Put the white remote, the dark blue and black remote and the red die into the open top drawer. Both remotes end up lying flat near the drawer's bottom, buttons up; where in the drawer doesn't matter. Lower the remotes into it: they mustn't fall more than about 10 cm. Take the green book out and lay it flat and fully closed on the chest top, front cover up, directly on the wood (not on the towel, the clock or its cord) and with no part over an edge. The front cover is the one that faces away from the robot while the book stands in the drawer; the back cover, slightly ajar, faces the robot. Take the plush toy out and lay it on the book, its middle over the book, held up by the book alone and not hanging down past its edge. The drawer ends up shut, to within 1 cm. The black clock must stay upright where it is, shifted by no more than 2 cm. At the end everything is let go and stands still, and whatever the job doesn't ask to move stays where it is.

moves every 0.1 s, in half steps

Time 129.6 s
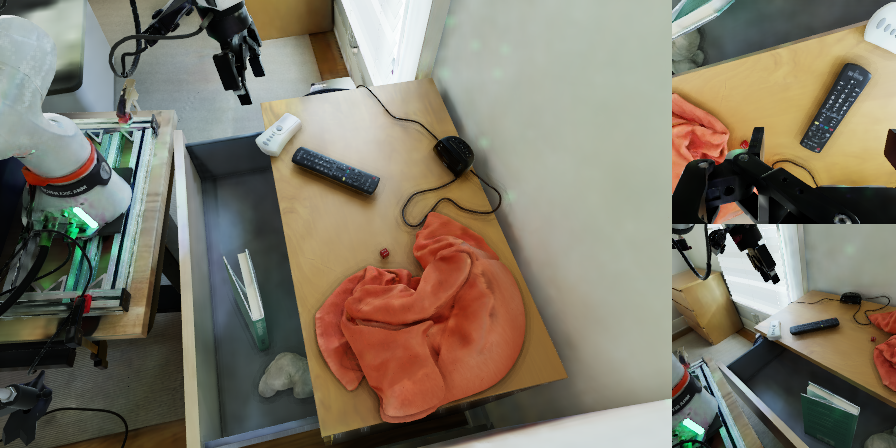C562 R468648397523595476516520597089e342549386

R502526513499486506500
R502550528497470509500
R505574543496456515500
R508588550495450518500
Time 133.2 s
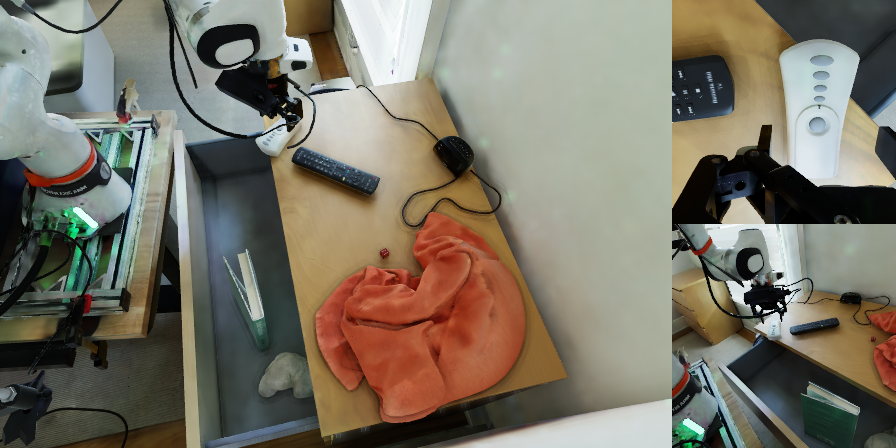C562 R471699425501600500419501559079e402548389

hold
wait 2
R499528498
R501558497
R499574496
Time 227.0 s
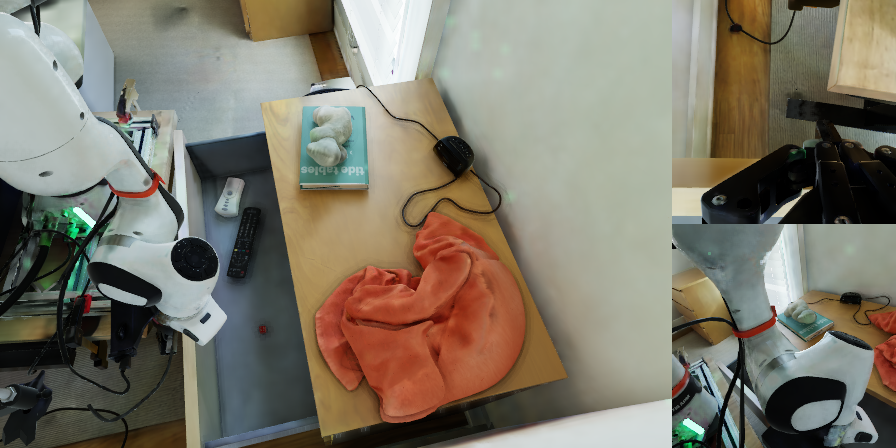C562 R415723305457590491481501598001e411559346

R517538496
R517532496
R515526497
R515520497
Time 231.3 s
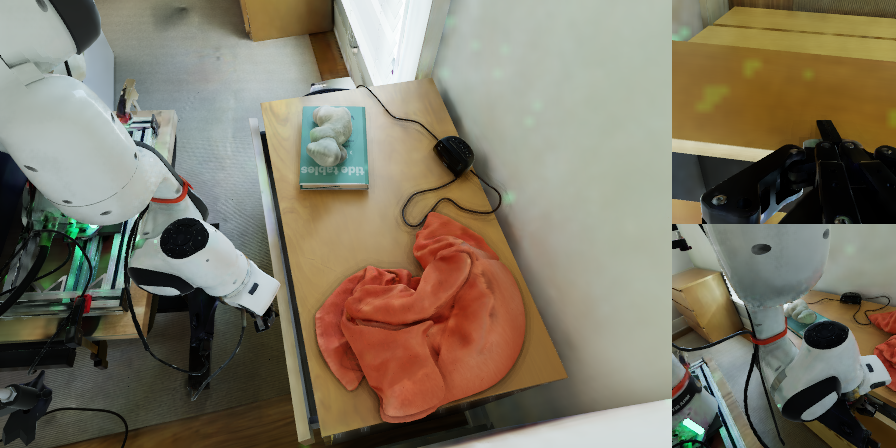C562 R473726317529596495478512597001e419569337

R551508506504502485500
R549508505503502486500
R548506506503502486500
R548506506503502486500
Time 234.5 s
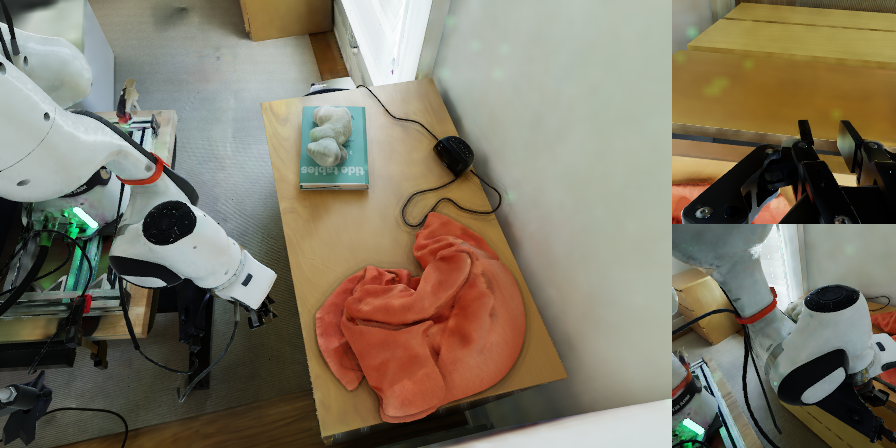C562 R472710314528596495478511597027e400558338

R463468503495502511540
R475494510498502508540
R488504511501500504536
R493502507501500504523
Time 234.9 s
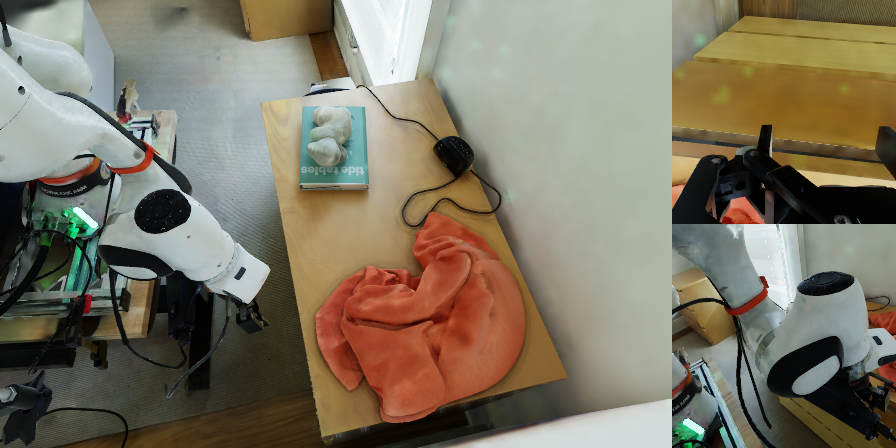C562 R468706314524597493478512597084e396554342

R496500505499500503510
R497500502
hold
hold
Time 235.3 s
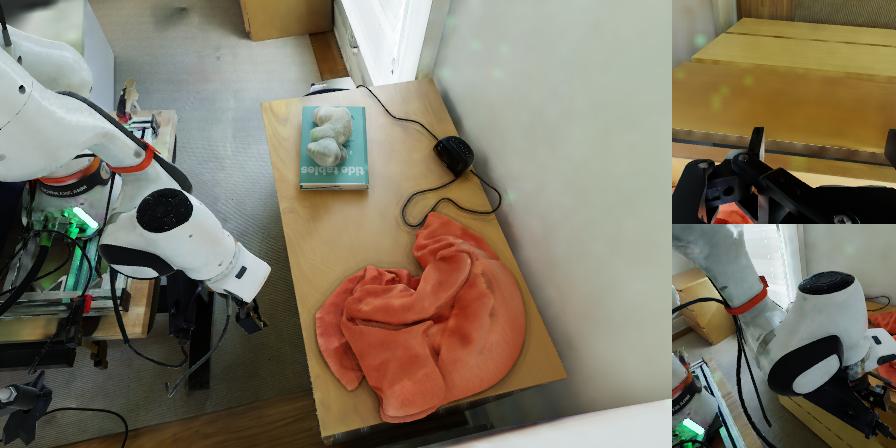C562 R468706315523597494478512597089e396554342

hold
hold
R499496498
R498496497
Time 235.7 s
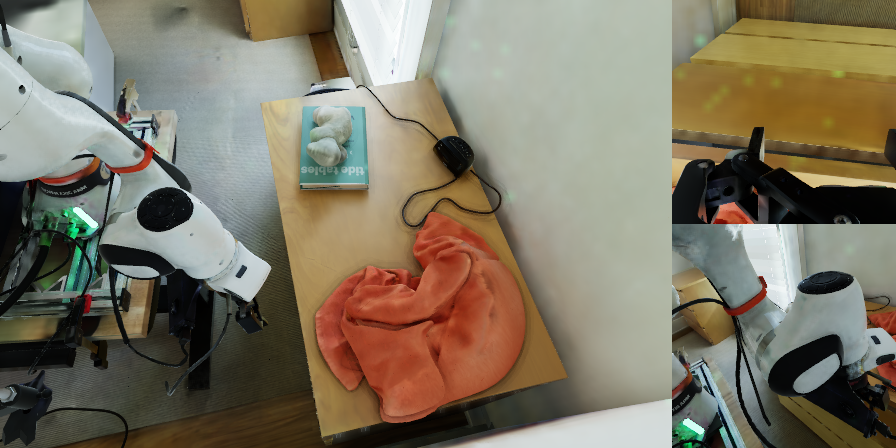C562 R468706315523597494478512597089e396554342

R498496497
R498496497
R498498497
hold
hold
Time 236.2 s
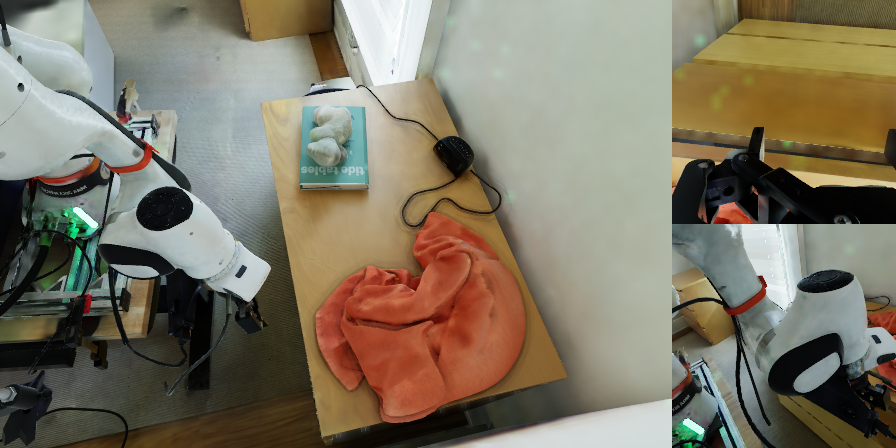C562 R468706315523597493478512597089e395554343

hold
hold
hold
hold
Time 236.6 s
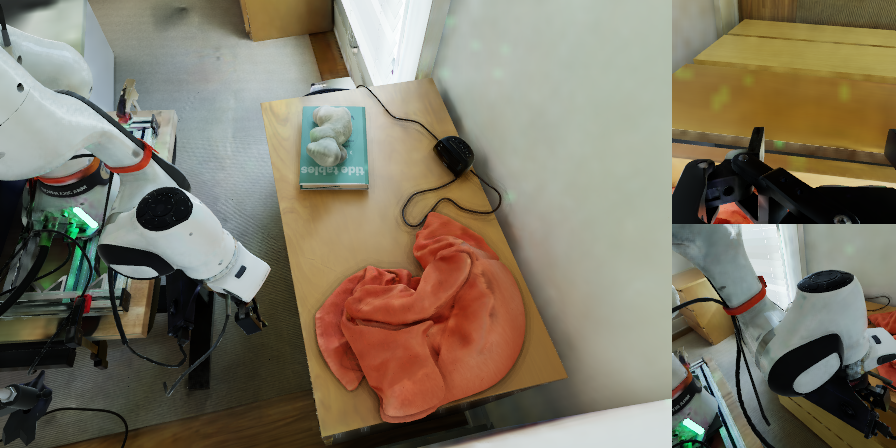C562 R468706315523597493478512597089e395554343

hold
hold
hold
hold
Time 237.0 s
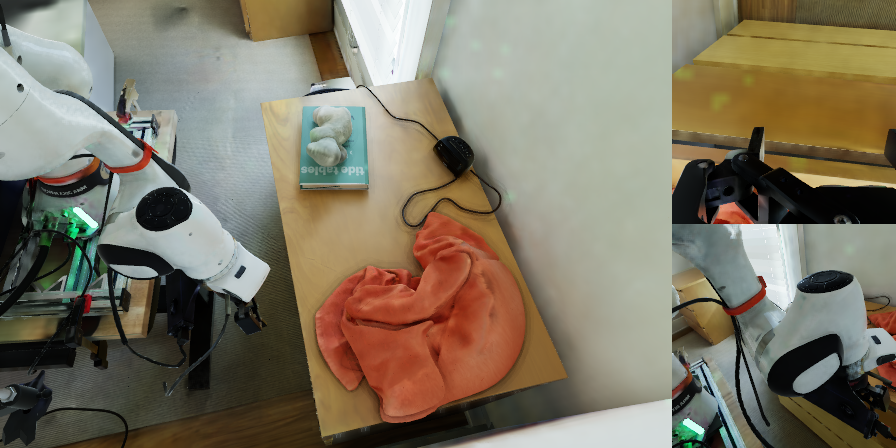C562 R468706315523597493478512597089e395554343

hold
hold
hold
hold
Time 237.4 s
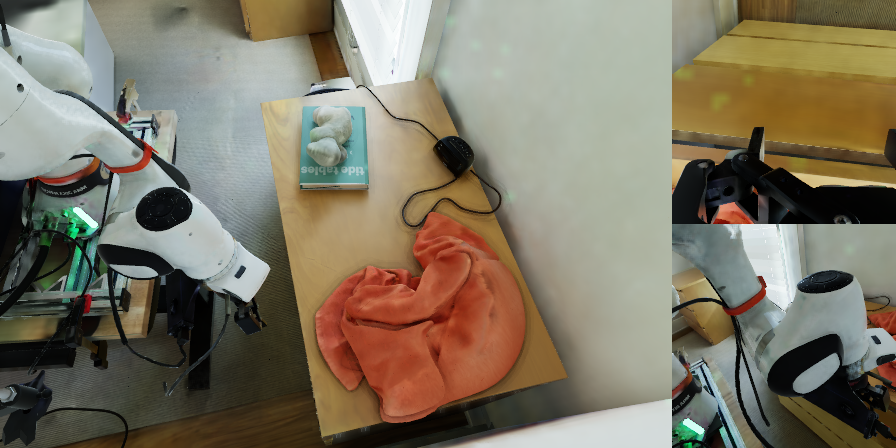C562 R468706315523597493478512597089e395554343

done
